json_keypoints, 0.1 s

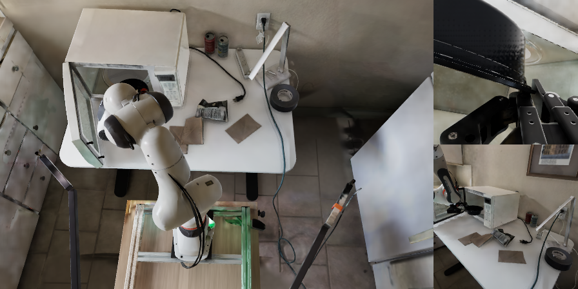R 595 439 151, 88 21 -43, -34 91 -24, 11. Camera -294 -109 1428, 45 2 -89, 4 -100 0
{"arm": {"points": [490.0, 413.7, 202.6, 600.5, 425.2, 154.9, 590.1, 453.3, 147.4]}}

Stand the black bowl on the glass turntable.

{"arm": {"points": [560.7, 448.2, 189.0, 668.1, 472.8, 140.4, 660.0, 490.4, 135.5]}}
